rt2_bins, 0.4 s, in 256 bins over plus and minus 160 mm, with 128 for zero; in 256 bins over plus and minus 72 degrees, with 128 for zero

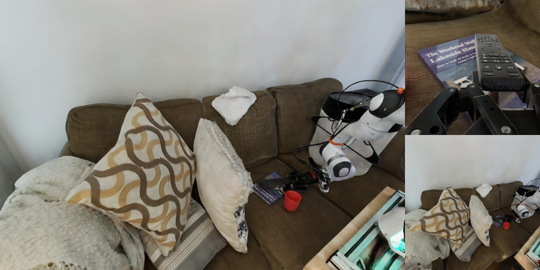R 458 -131 50, 51 77 -37, 84 -55 1, 46. Camera 63 743 873, 69 -47 -55, -52 -85 7

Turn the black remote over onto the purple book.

0 128 128 128 128 128 128 239
